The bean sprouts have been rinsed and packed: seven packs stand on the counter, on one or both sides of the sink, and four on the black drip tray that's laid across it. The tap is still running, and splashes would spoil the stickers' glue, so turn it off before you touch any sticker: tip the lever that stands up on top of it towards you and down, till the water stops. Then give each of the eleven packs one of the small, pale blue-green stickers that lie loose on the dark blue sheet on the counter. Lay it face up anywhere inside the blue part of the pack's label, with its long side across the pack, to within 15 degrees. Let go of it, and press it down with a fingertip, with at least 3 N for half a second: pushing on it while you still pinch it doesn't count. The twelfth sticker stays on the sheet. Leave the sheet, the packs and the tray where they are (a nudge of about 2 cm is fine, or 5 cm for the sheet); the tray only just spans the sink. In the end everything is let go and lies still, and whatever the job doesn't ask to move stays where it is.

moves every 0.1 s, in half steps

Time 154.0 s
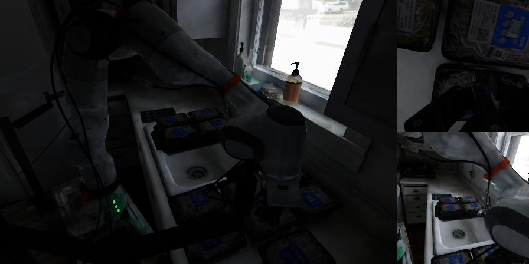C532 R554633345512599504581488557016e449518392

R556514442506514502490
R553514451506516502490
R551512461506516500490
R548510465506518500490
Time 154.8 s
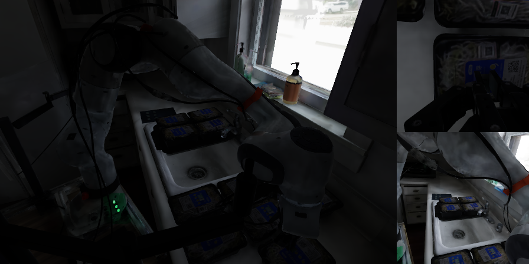C532 R561638332512599503589488544016e461525390

R529506490506508500490
R529506492506508500490
R529508492506508500490
R531508492506508498490
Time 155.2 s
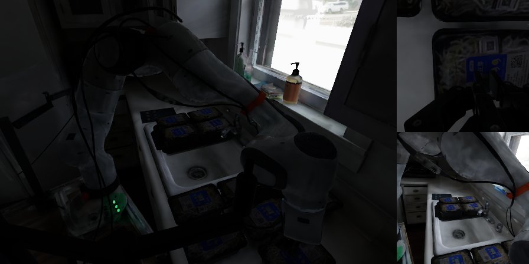C532 R562639331511599503590489542016e463527390

R528504496506506498490
R526500500506504498490
R524498502506504498490
R524496506506502498490
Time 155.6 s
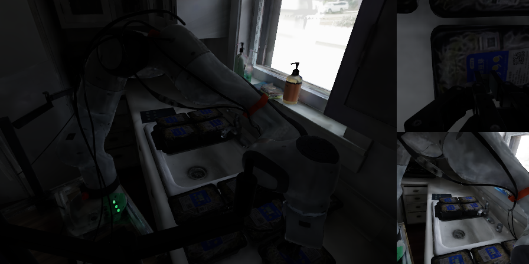C532 R563641329511599503591488540016e464528390

R524494506506502498490
R520496505
R514498503
R506500502
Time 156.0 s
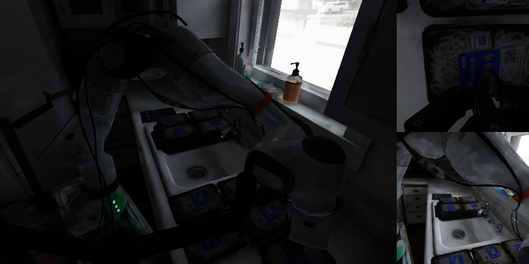C532 R565640330512599505591487539016e465529389

R502502500
hold
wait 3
R500506502
R500512502
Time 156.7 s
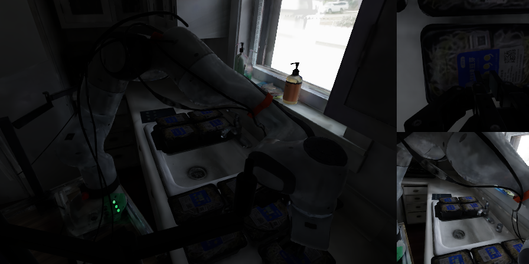C532 R566640330512599505591487539016e466530389

R502518500
R502522498
R502522496
R504518494
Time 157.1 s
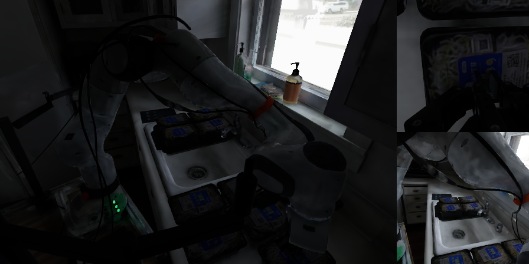C532 R565643331511599507592488538016e467531389

R504514494
R506510494
R507506492
R507504492
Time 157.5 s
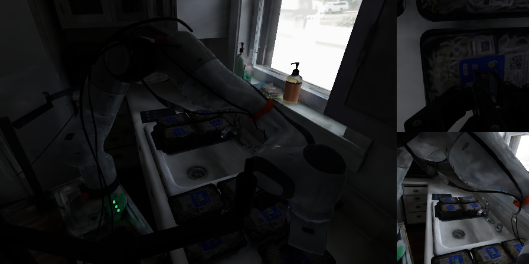C532 R565644331510599507592488538016e467531389

R507504492496498496514
R507502492496498496511
R507496492496498496511
R504488494
